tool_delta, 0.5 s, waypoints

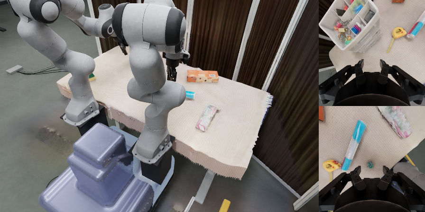R 67 699 965, -6 99 -14, 17 -13 -98, 72. L -233 648 1263, 18 93 31, 27 25 -93, 53. Camera 875, 0 68 73, 100 0 0

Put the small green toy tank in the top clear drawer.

R472497559502494468492 L529509565510516450483
